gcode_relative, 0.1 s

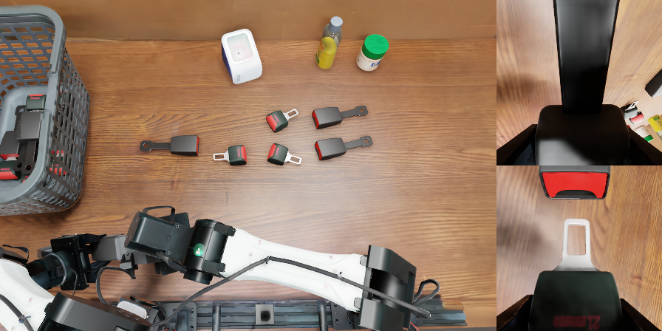R 155 207 152, 23 45 -86, 94 12 31, 51. L 148 340 113, 41 -44 -80, 91 14 38, 49. Camera 35 46 888, 35 -3 -94, -4 -100 1

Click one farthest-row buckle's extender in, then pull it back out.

T1 G91 G1 X0.0 Y0.0 Z0.0 A0.0 B0.0 C0.0 S30.3
T2 G91 G1 X1.6 Y-2.3 Z0.8 A0.0 B0.4 C-0.7 S29.5
